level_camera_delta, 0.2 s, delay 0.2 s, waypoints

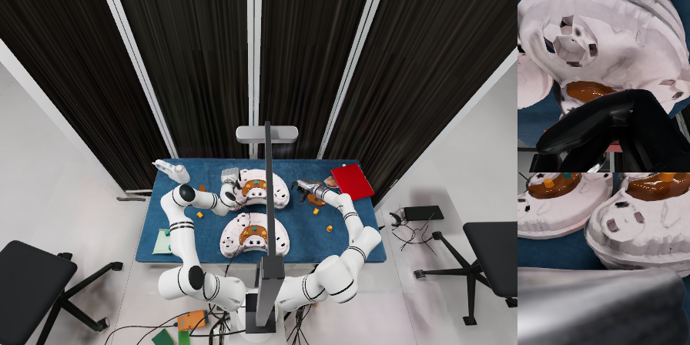R 214 1211 684, -64 72 -27, -36 3 93, 74, tips -19 82 133, -29 142 144, -35 81 101, -52 80 94, -58 82 63. L -70 1139 707, 51 86 6, -12 0 99, 38, tips 9 90 126, 24 121 147, 29 81 93, 42 77 76, 60 72 74. Camera 1278, 2 83 56, 100 -2 0

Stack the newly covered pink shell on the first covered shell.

R500501500500500500506t500502499i500499500 L439522474496520489528t501494506i500509502
